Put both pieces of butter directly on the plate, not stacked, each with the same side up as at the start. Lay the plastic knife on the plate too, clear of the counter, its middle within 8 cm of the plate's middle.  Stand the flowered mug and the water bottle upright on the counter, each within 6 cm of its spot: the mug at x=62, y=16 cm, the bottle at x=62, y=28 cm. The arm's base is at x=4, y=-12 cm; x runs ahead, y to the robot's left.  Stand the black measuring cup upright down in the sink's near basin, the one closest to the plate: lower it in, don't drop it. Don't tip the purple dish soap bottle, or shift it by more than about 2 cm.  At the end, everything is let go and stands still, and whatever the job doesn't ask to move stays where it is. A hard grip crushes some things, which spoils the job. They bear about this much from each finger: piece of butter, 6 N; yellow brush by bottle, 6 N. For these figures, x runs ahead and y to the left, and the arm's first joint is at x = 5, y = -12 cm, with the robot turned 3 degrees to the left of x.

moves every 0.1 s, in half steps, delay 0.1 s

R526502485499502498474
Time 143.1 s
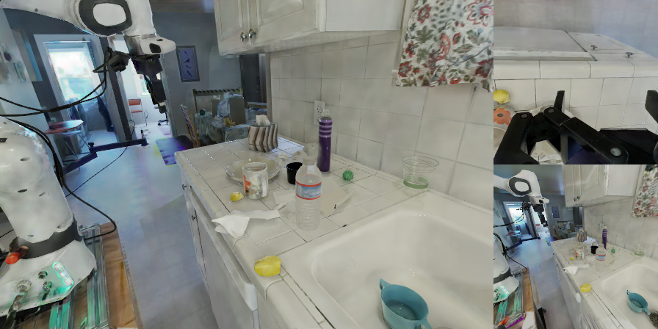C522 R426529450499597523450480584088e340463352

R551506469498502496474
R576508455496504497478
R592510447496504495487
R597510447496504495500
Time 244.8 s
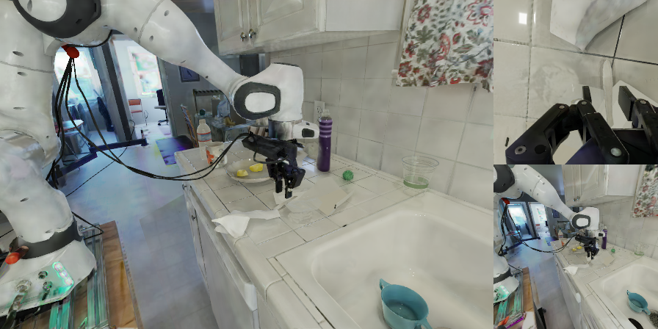C522 R520589406499600502442498582036e416470385

R483488515495484498500
R483488515496484497500
R485488510496488497500
R487488504496492495500
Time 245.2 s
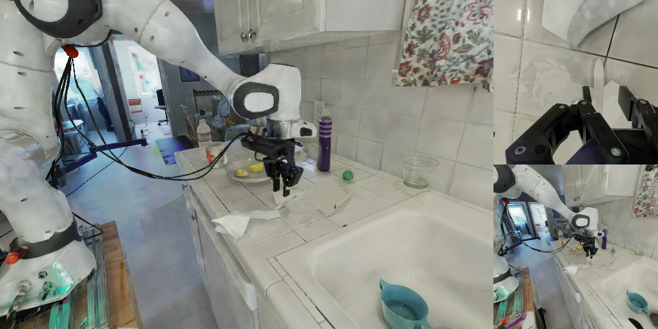C522 R519589409498600502438497578036e416470386

R489488501496494495500
R491486500496496495500
R493486499496496495500
R493486499496496495500
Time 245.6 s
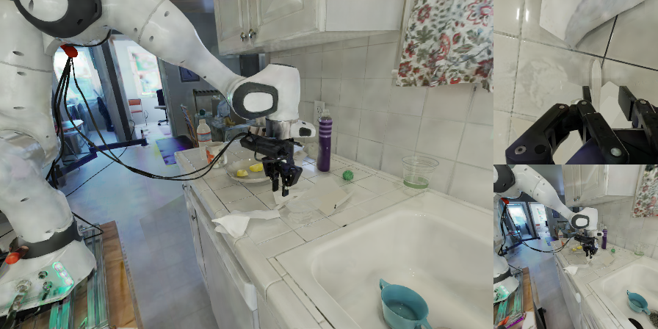C522 R518589409498600502436497577036e416470385

R494488501496496495500
R496492500
hold
hold
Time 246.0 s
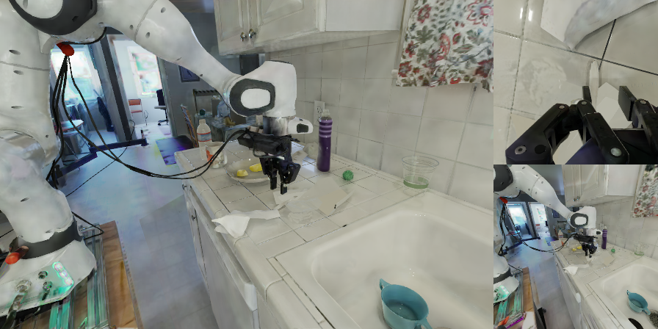C522 R517587409499600500434499575036e414469385

R506504499
R507506501
R505504502
R505504502
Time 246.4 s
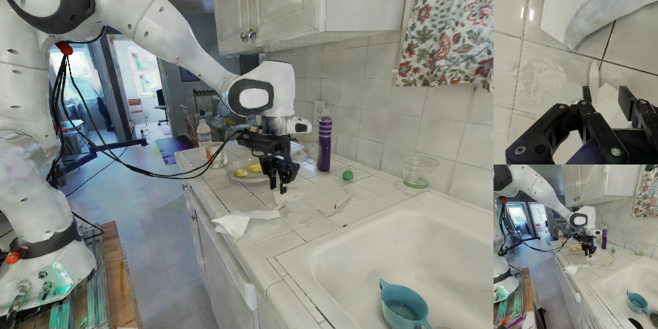C522 R517587409500600500435500576036e413468385

R504504500
R504504500
R504504500
R504504500
R504504500
R504502500
R504502500
hold
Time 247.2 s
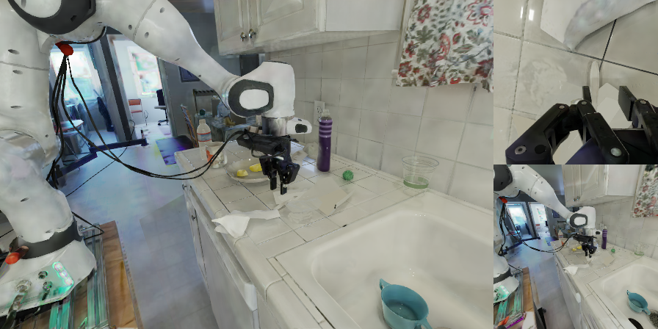C522 R517588409500600500435500576036e414468385

R503498501
R503498501
R504498503
R503498501
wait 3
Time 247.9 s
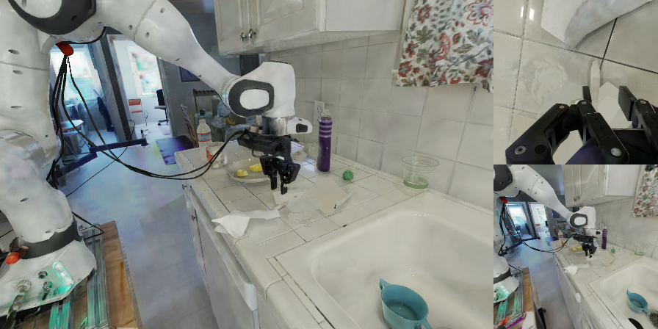C522 R517588409500600500435500576036e414469385

hold
R496522497501500502490
R495538494501498502490
R494550492500498500492
R494552492
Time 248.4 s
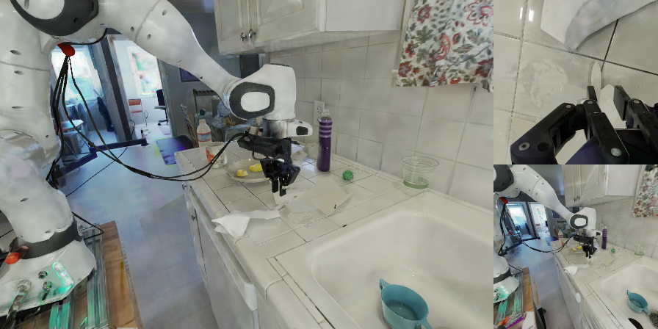C522 R517590409500600500435500576026e415469385

R491540495
R489530496
R489522496
R489520496
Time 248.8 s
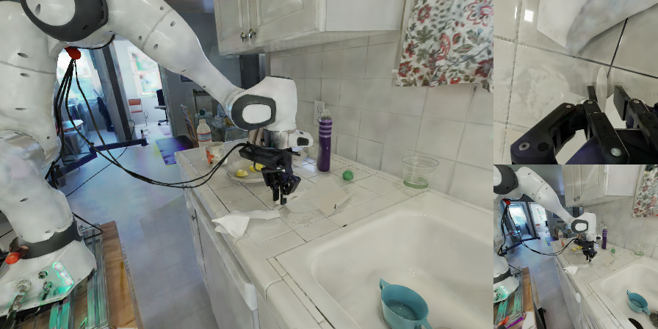C522 R518597408499600499435500576026e418472386

R489520496
R489516496
R489516496
R489514496
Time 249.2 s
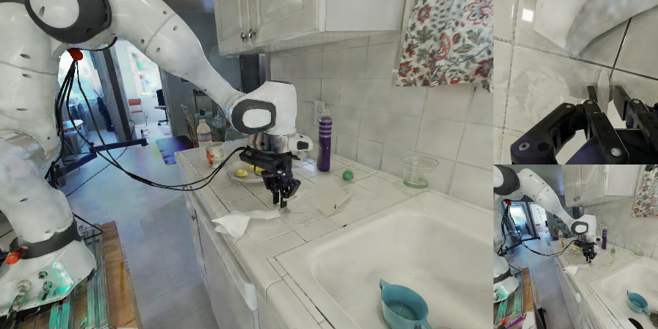C522 R518599408500600499435500576026e419472386

R489514496
R489512496
R489508496
R489504496
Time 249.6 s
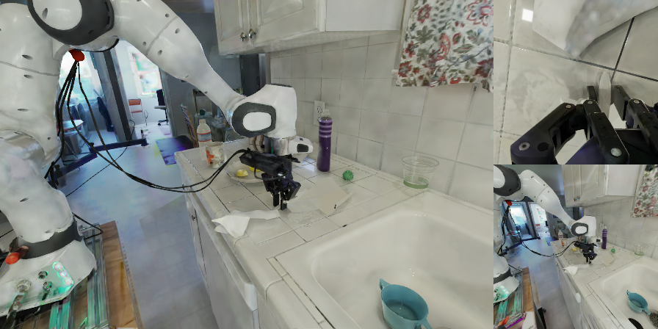C522 R518601408500600499435500576026e420473386

R489504496
R489504496
R488504497
R488504497
R488504497
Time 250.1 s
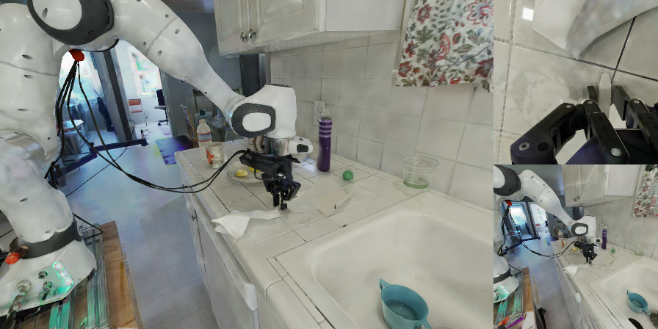C522 R518601408500600499435501576026e420473386

R488504497
R488504497
R488504497
R488504497
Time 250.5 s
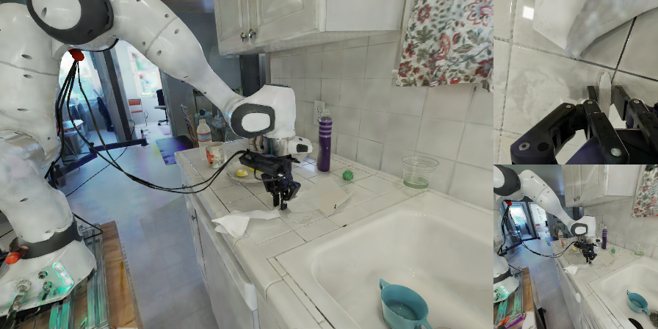C522 R518601408501600500435501576026e419473386

R488504497
R488504497
R488500497
R488498497
R488498497
R488498497
R488498497500500504475
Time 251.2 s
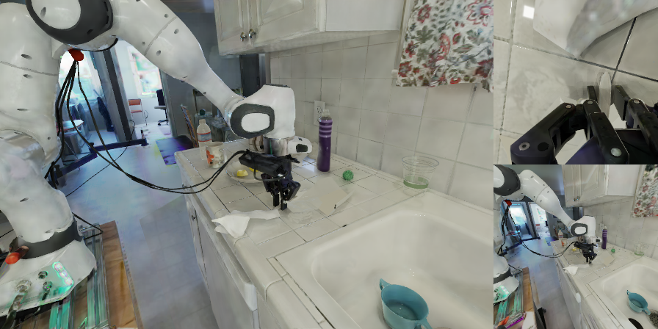C522 R518601408501600500435501576026e419473386

R488498497500500504475
R488500497500500504478
R489500496499500503487
R492500497499500503488
